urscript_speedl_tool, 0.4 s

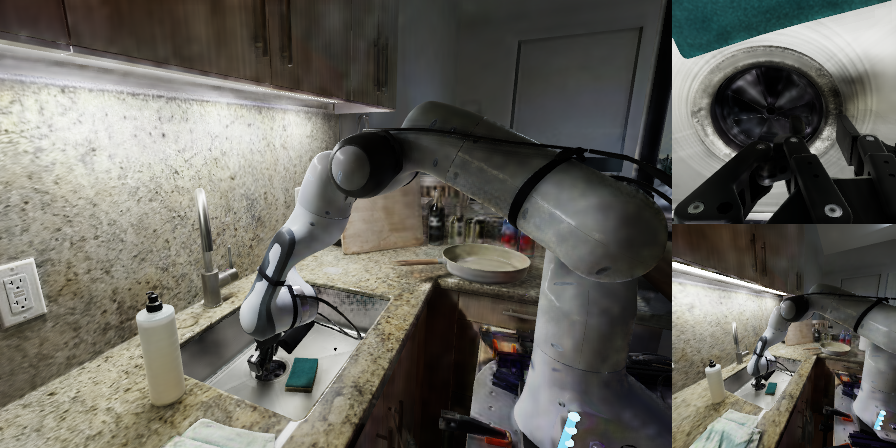R -212 624 812, -19 98 7, -36 0 -93, 29. Camera 476, 0 25 97, 100 2 0

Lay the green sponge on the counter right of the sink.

speedl(in_tool([0.006, -0.076, -0.003, -0.01, -0.06, 0.00]), a=5)
rq_move(167)
